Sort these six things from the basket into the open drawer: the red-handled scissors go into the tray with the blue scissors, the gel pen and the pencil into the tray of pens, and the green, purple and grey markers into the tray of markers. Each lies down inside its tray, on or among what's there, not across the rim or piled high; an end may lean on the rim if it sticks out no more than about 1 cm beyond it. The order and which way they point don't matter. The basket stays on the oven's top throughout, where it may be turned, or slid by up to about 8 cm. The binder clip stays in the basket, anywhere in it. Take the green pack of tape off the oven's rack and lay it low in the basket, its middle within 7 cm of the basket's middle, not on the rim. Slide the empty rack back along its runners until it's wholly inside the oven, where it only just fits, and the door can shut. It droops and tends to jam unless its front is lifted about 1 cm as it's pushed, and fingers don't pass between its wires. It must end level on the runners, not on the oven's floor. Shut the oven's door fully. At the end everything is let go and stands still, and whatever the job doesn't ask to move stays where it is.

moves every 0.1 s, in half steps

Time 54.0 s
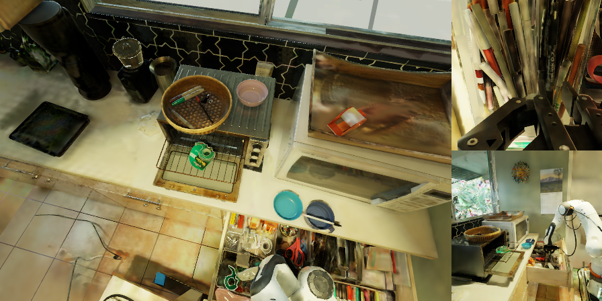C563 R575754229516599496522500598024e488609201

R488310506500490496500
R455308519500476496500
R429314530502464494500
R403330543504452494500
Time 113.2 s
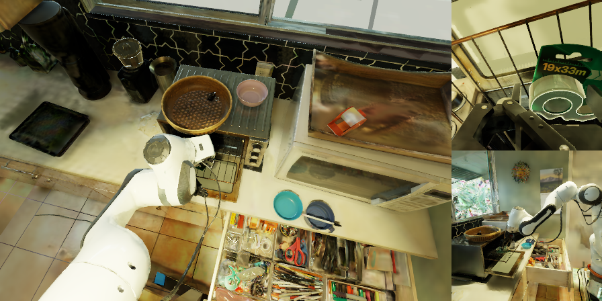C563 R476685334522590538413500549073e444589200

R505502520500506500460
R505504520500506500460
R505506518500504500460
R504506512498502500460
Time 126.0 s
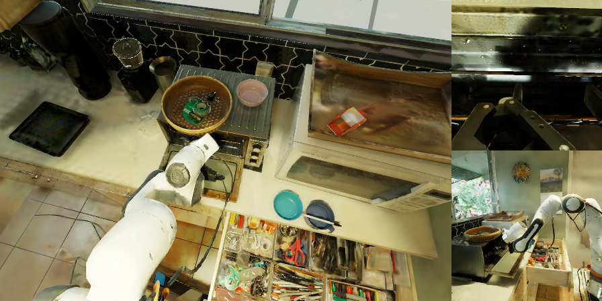C563 R475693360514567573402500519071e448600219

R477498389494500502500
R489496342486504504500
R502492306480508505500
R538488287478516505460
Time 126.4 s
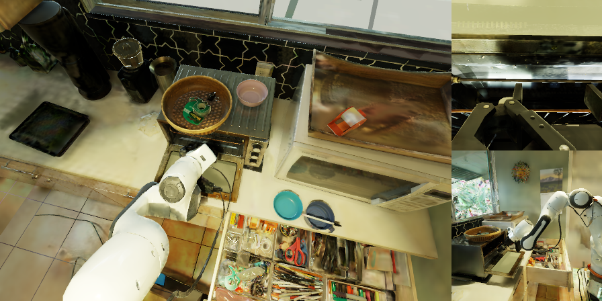C563 R474691345514570570402500520069e446593208

R567486278476522505460
R583496278476526505460
R584506280480528507460
R578530282484526508460
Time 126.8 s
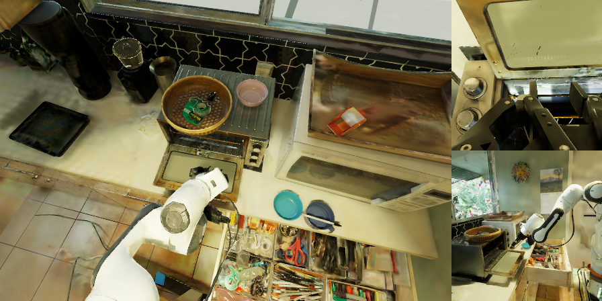C563 R488687318521576562405500533036e443585189

R572552286488524506460
R562580300490520504469
R555598318494518504477
R538618379496512502486
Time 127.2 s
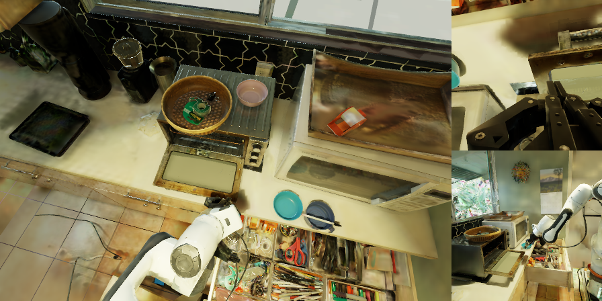C563 R499696293527579556410500543002e443584178

R520632435498508502495
R508622494
R509612532
R516588553
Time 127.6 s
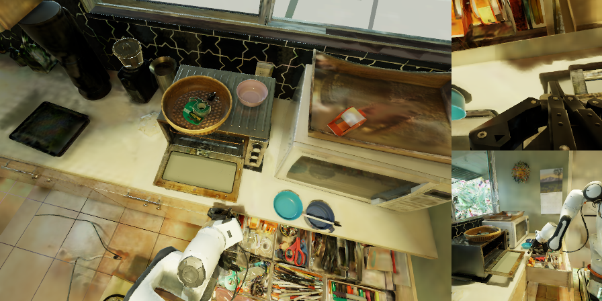C563 R499710290526579556410499544000e448586188

R526566565
R528546557
R525536547
R515526528
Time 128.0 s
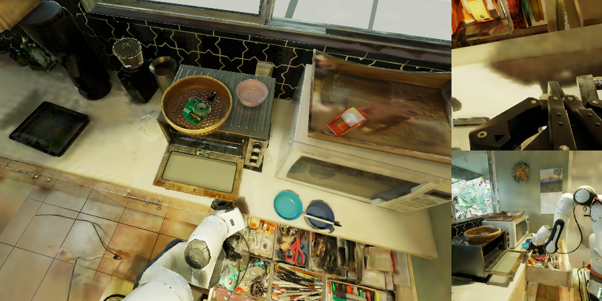C563 R502716297527580554410500544000e450589199

R511514522
R510490514
R508472510
R508450510
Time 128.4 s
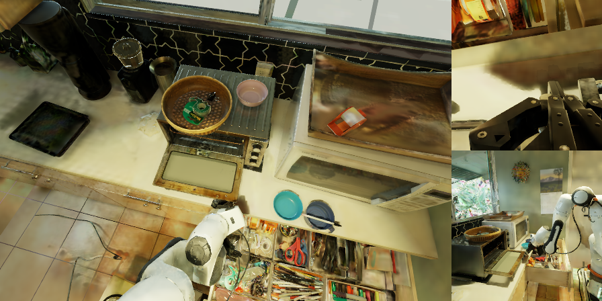C563 R502717299527580554411500545000e450590201

R508430510504502498500
R508406512506500498500
R508390516506500496500
R507380524508498496500
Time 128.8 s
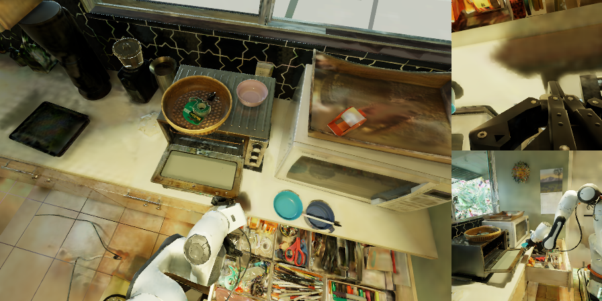C563 R503707300527579555411500545000e448587193

R507378530506498496500
R507388534
R511400532500498498500
R513414538
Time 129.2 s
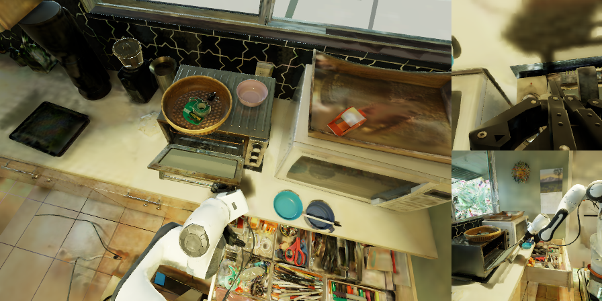C563 R504688307528577558410500544000e446585184

R515424544498498500500
R508436556498496500500
R504446564
R506460566496494502500
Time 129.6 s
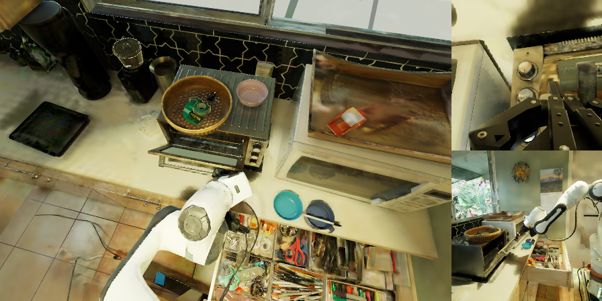C563 R505675315528576559410500543000e445584182

R512472568496494502500
R516486572496494502500
R522496575494496502500
R524506577494496502500
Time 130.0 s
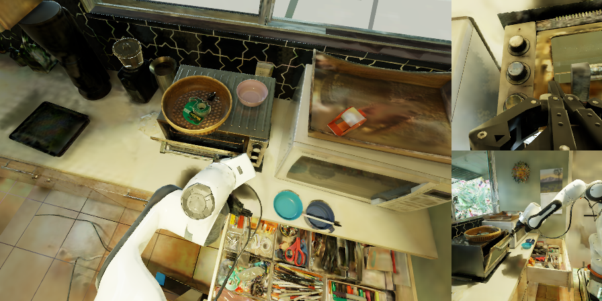C563 R506668324527575560409499541000e445585186

R524510577494496500500
R522516571494496500500
R520522565494496500500
R516524553494496502500
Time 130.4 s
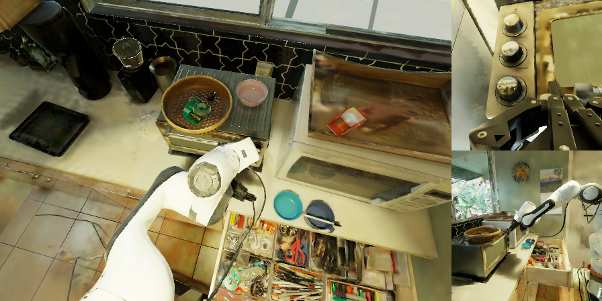C563 R508665335526575560408500540000e446587195

R513526544494496502500
R506522512494498502500
R498520484
R490512438496500502500
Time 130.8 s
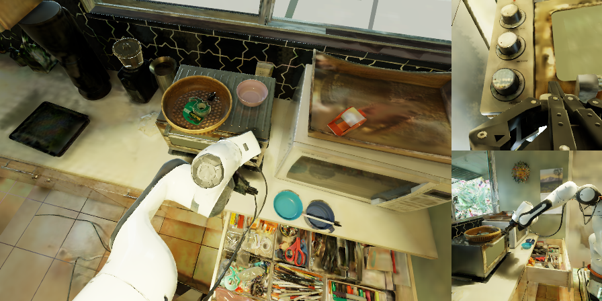C563 R509665338526575560408500540000e447588197

R481502399496502502500
R472488359496504504540
R465476331496506506540
R463476335496506506540
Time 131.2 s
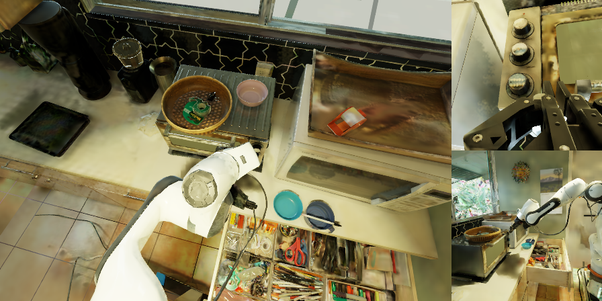C563 R508660325528575559409502541015e445585185

R462484347496506506540
R463498383496504506540
R468512415496504506540
R476524445496502506540
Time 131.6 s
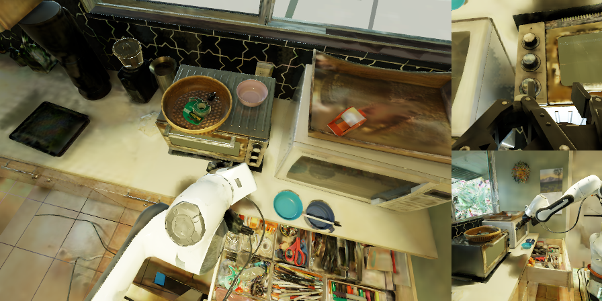C563 R505654310529575559410502543049e442583168

R483530465496502506540
R489534478496502506535
R493532482496502506526
R492530484496502506517
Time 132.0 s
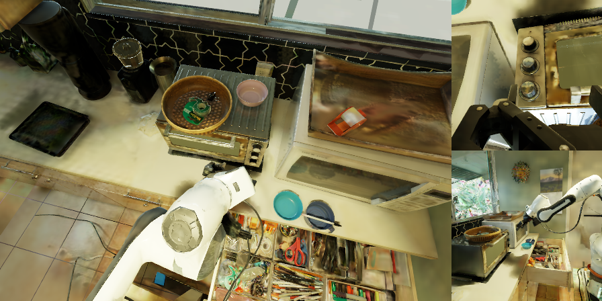C563 R504655309529576559410501543083e441583166

R494528484496502506509
R494524486
R496516490e492500500
R498506494
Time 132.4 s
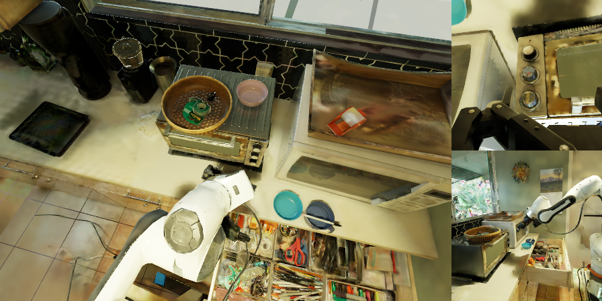C563 R503659307528577557410500544088e441583166

hold
hold
hold
hold
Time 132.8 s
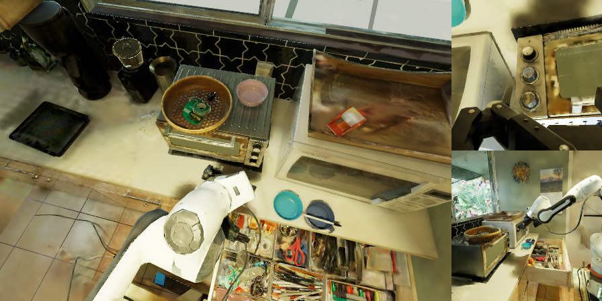C563 R503658307527577557410499544088e440583166

hold
hold
hold
hold
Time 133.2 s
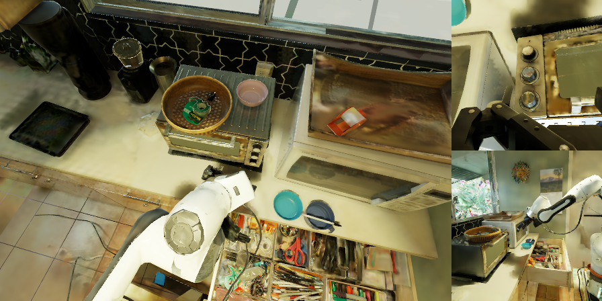C563 R503658307527577557410500543088e440583166

hold
hold
hold
hold
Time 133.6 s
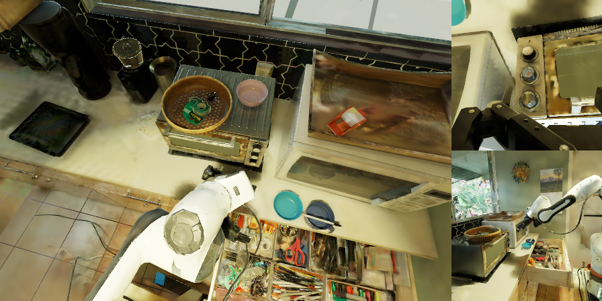C563 R503658307527577557410500543088e440583166

hold
hold
hold
hold
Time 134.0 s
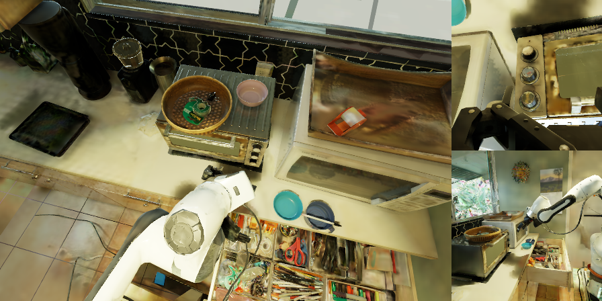C563 R503658307527577557410500543088e440583166

hold
hold
